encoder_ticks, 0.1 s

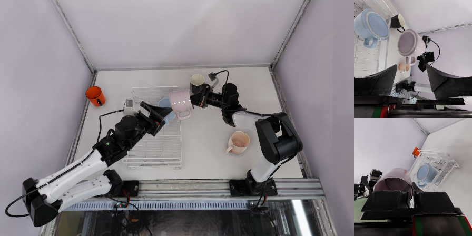R joints 21 95 47 43 -43 52, 353 -27 217, 44 89 -7, 48 -30 -82, 5. L joints -48 48 37 -5 -16 -78, 231 71 277, 83 -50 -24, 5 -36 93, 88. Camera -180 -4 953, 51 3 -86, 0 -100 -4
2284,3133,2580,2541,1561,2641,5,1498,2592,2471,1996,1861,1166,88

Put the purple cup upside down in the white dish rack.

2313,3159,2567,2767,1651,2814,0,1469,2584,2411,2179,1837,1053,88
